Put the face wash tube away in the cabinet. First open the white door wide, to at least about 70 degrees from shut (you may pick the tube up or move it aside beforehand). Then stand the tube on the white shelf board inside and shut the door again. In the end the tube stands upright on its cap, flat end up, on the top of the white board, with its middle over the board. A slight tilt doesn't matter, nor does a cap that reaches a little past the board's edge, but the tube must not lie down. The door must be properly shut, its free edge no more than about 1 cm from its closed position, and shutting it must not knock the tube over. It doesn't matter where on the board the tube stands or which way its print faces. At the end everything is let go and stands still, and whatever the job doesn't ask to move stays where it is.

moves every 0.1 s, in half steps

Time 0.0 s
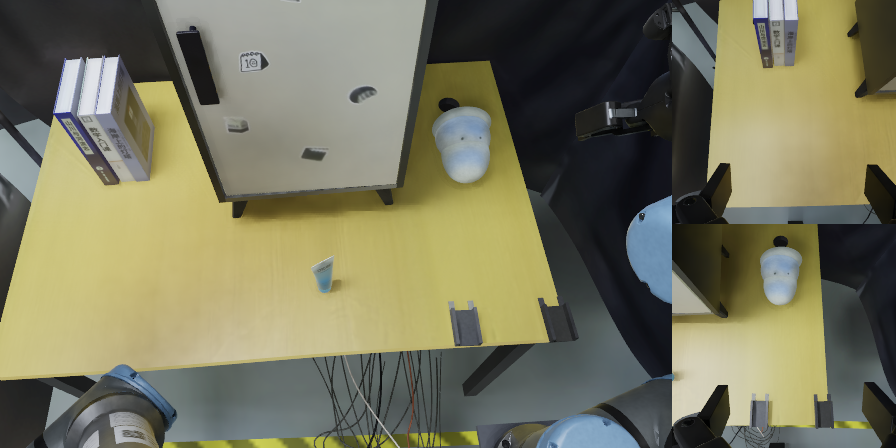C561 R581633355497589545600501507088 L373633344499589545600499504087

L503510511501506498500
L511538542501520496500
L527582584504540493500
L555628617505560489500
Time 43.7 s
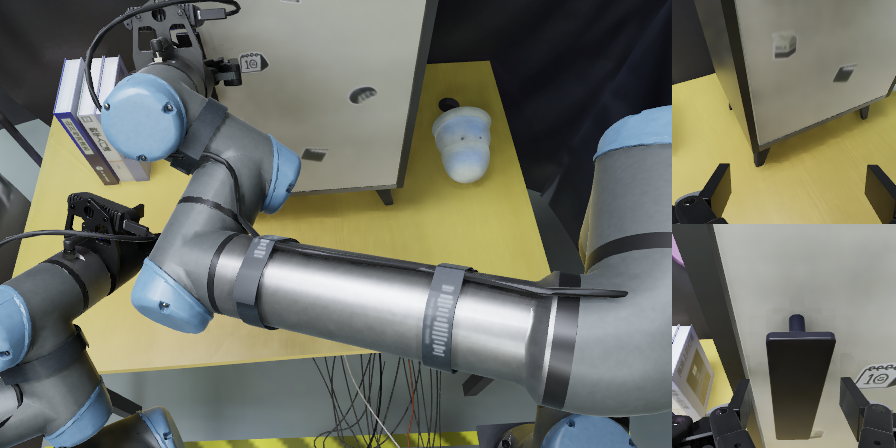C561 R443638391493557582600500509069 L431673348531558576592500462088

R506450431500500500525
R507440419500500500513
R508434411
R508432411
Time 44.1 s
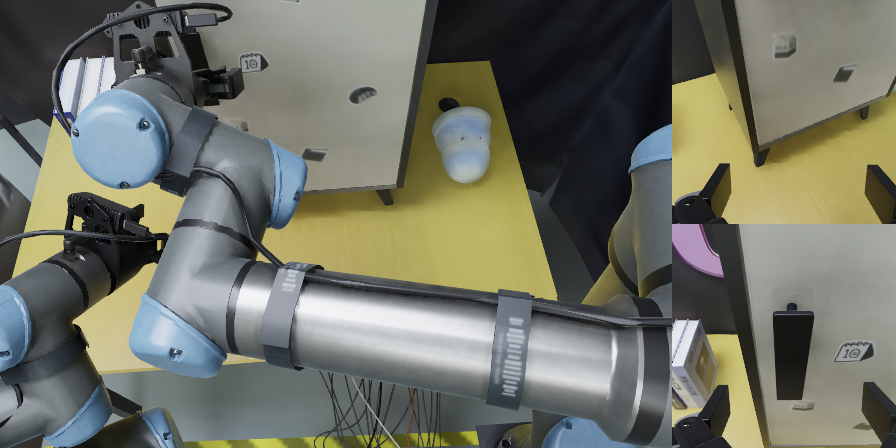C561 R445628377493558582600499509087 L431673348531558576592500462088

R505454443
R502476476
R500496500
hold
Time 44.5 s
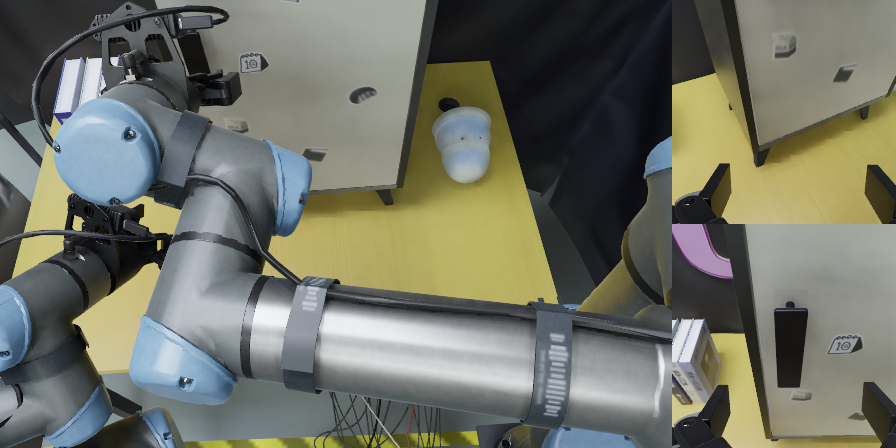C561 R445624372493557582600499509087 L431673348531558576592500462088

hold
hold
hold
hold
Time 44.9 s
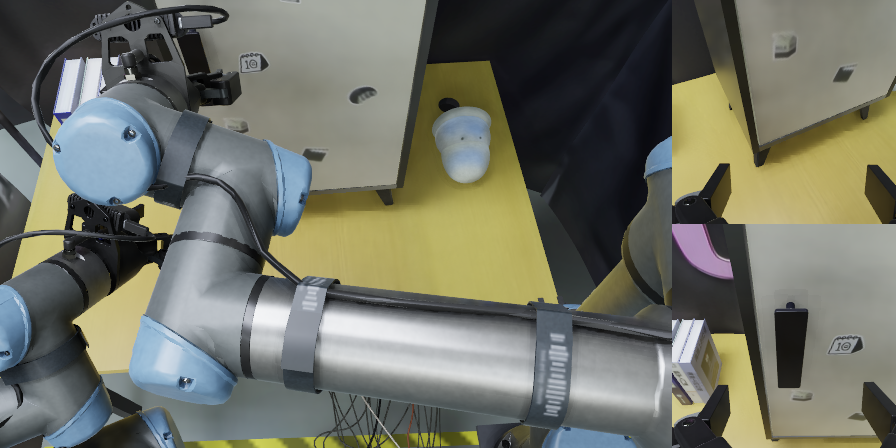C561 R445624372493557582600500509087 L431673348531558576592500462088

hold
hold
hold
hold
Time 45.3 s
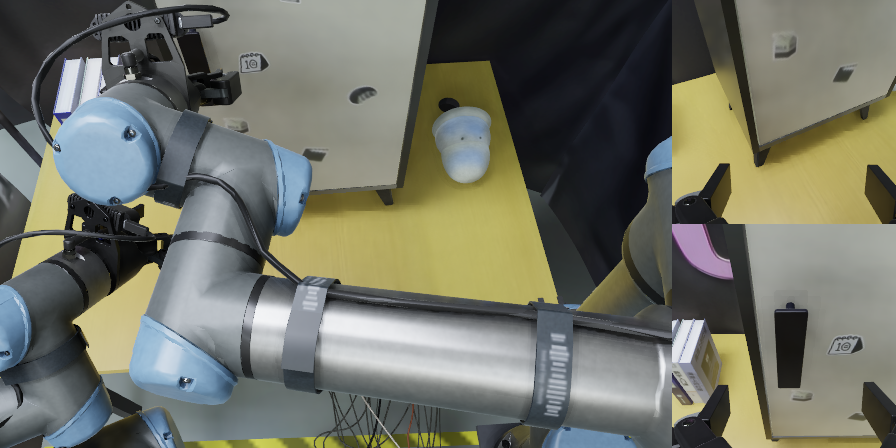C561 R445624372493557582600500509087 L431673348531558576592500462088

hold
hold
hold
hold
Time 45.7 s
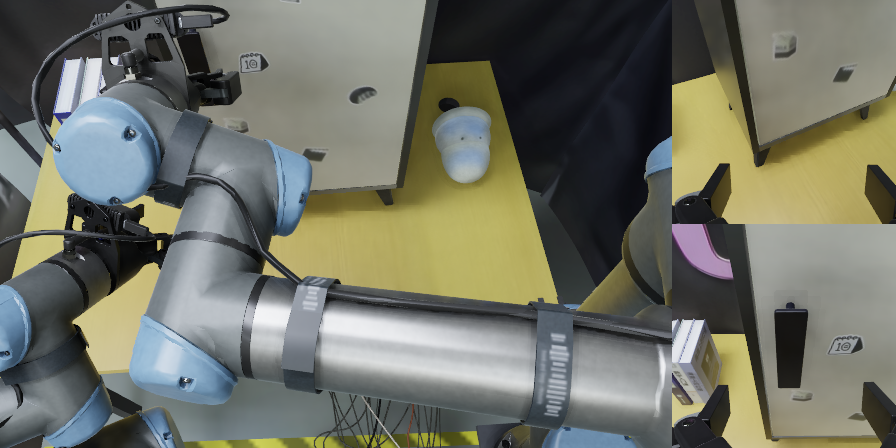C561 R445624372493557582600500509087 L431673348531558576592500462088

done
